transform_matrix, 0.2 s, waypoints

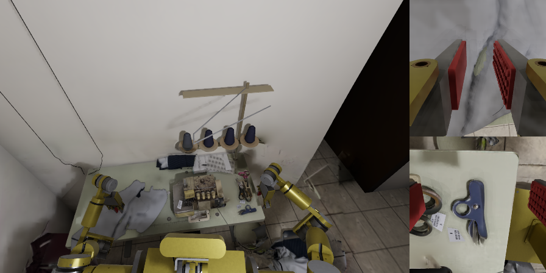R 495 -368 115, 0 0 -100, -98 -20 0, 79. L 427 516 72, -1 0 -100, 0 -100 0, 22. Camera -104 -35 1294, 70 2 -72, 3 -100 0
right matrix: 0.199 -0.980 0.001 0.495 -0.980 -0.199 -0.004 -0.368 0.004 0.000 -1.000 0.115; gripper: 0.079
left matrix: 1.000 -0.001 -0.008 0.427 -0.001 -1.000 -0.001 0.516 -0.008 0.001 -1.000 0.072; gripper: 0.022

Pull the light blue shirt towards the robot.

right matrix: 0.197 -0.980 -0.006 0.494 -0.980 -0.196 -0.008 -0.368 0.007 0.007 -1.000 0.112; gripper: 0.080
left matrix: 1.000 -0.001 -0.007 0.425 -0.001 -1.000 -0.002 0.515 -0.007 0.002 -1.000 0.095; gripper: 0.053
